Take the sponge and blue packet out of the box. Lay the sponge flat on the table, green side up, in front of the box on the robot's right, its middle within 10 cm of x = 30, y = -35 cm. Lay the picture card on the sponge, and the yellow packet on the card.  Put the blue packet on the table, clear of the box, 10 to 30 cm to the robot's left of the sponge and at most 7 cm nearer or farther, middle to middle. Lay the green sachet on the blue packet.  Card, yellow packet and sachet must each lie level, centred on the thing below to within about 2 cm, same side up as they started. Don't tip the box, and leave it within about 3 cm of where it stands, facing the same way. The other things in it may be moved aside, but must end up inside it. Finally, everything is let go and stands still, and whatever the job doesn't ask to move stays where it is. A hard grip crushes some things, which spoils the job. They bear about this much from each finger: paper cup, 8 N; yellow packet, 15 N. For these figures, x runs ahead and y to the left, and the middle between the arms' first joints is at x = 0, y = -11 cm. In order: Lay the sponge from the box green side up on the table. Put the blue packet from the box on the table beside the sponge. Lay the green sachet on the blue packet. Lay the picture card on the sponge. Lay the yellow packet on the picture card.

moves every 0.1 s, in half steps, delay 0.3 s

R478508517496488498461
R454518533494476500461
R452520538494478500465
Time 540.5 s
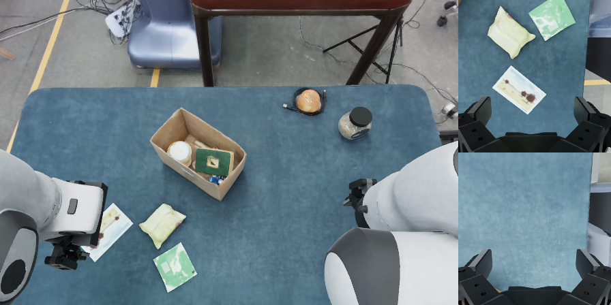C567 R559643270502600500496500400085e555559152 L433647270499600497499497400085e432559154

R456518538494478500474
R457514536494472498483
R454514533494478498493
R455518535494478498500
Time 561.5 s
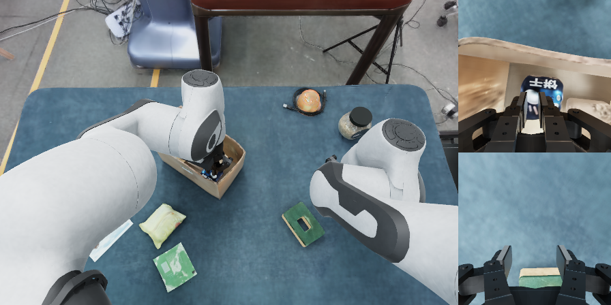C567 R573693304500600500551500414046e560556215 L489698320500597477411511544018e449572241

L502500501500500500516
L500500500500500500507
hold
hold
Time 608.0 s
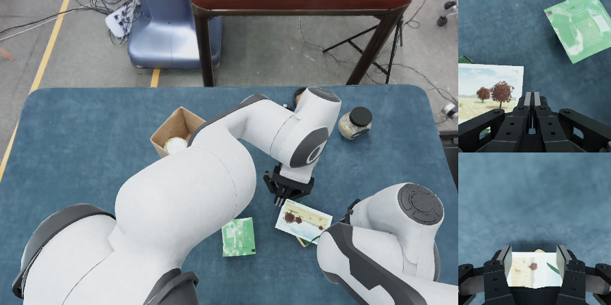C567 R575698276500600500462500408046e560552197 L535697296484588456406500534001e468588247

hold
hold
hold
hold
hold
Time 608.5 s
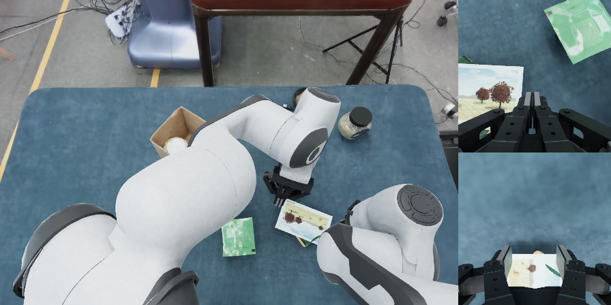C567 R575698275500600500462500408046e560552198 L535697295484588455406500534001e468589248

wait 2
R525486508500500500539 L498478490502498501540
R551474519500500500539 L494454478502496501540
R560468523500502500535 L494444474500496500540
R554470520500500500527 L486470477501486498540
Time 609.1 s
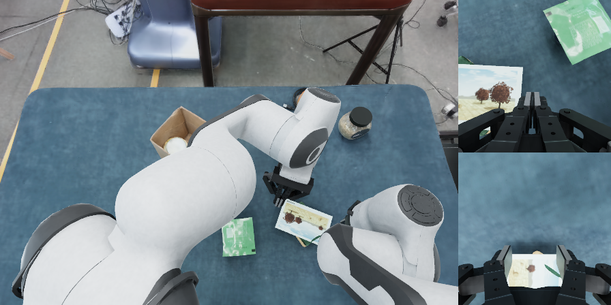C567 R576698275500600500462500408048e560552197 L535697295483588456406499534003e468587247

R551472519500498500518 L481502483503476497540
R553472518500500500509 L478510484503474497540
R555470519 L478502480505476498540
R552470521 L480500481505474498535
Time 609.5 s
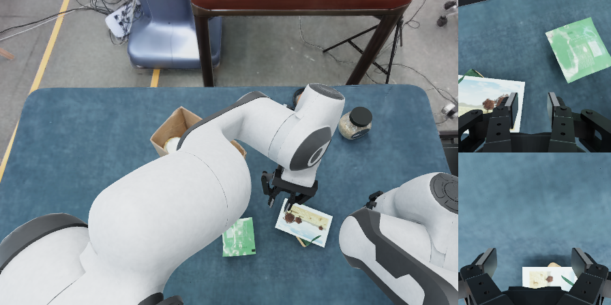C567 R587692279500600500461500408080e561552196 L533689291486589456404498526036e464580242

R550472521 L476506479505476498525
R554474520 L475508483503476497516
R554474522 L476506484505474498507
R552474521 L478506484505476498500
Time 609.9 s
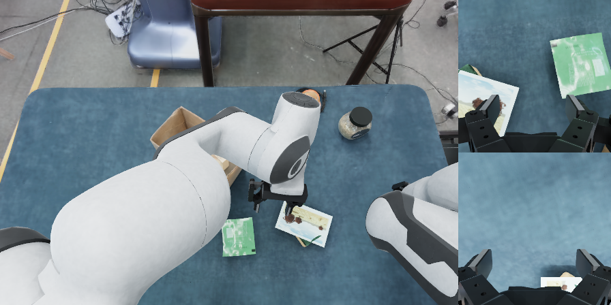C567 R598685283500600500461500408085e562552196 L528689287495590457400498508073e459573237

R554472522 L476504486504476500500
R554474522 L478504486504472500500
R552474521 L477506488504476500500
R552474521 L475506487504476500500
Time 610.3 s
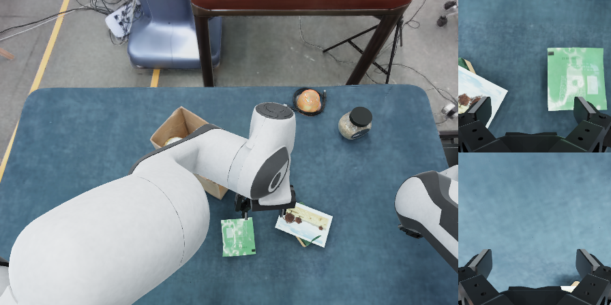C567 R610679286500600500461500408085e564552198 L523691284503592460400499490084e455567232

R553472524 L477504488504474500500
R551474523 L478504491505476498500
R527488513 L470504488506472500500
R501502507 L468506489506464502500
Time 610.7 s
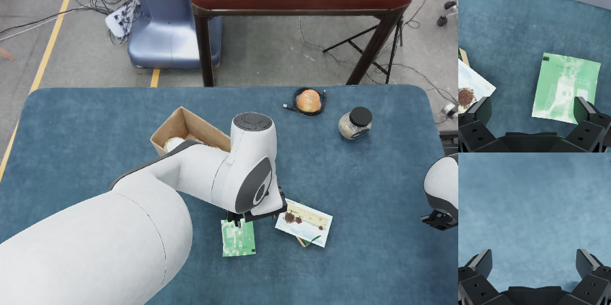C567 R621673290501600500461500408085e566553201 L518692282509593464404498472084e452563227

R494506504 L462508486507462503500
R498502506 L462508488508464501500
R498502504 L463506491507464503500
R498502504 L463506491506462502500
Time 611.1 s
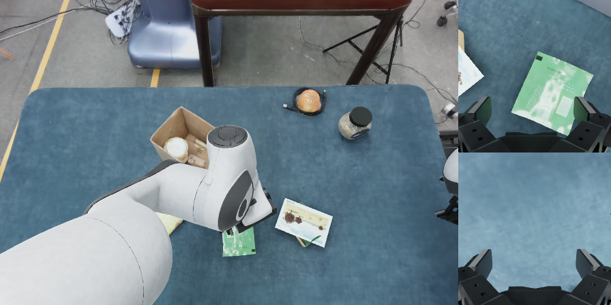C567 R626670292500600500461500408085e567553203 L511693279515594470413498450084e449560221

R498502504 L461506495505462504500
R498502504 L461508495505464504500
L462506497505464504500
L462506497505464504500
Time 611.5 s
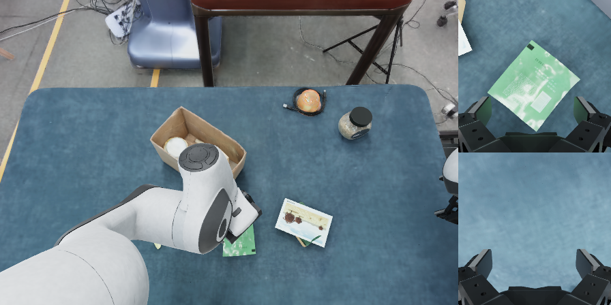C567 R626670292500600500461500408085e567553203 L503694277520596479430499428084e446556214

L461506499505464504500
L461508499504462506500
L461508501504462506500
L460506503504464506500
